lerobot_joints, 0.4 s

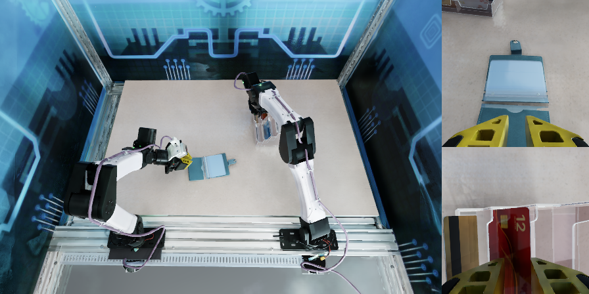R joints 20 143 128 -58 26 10, 540 -185 68, 40 -31 -86, 2 -94 35, 19. L joints -8 88 38 -11 56 55, 275 130 91, 16 -85 -51, -98 -19 1, 14. Camera -159 -6 953, 50 1 -87, 1 -100 -1
{"right_j1.pos": 20.3, "right_j2.pos": 142.6, "right_j3.pos": 128.3, "right_j4.pos": -58.2, "right_j5.pos": 26.1, "right_j6.pos": 10.4, "right_grip.pos": 20, "left_j1.pos": -7.7, "left_j2.pos": 87.8, "left_j3.pos": 38.1, "left_j4.pos": -10.8, "left_j5.pos": 55.5, "left_j6.pos": 54.8, "left_grip.pos": 15}

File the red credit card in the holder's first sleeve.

{"right_j1.pos": 19.2, "right_j2.pos": 140.2, "right_j3.pos": 126.6, "right_j4.pos": -57.1, "right_j5.pos": 19.3, "right_j6.pos": 11.0, "right_grip.pos": 20, "left_j1.pos": -7.7, "left_j2.pos": 87.8, "left_j3.pos": 38.1, "left_j4.pos": -10.8, "left_j5.pos": 55.5, "left_j6.pos": 54.8, "left_grip.pos": 15}
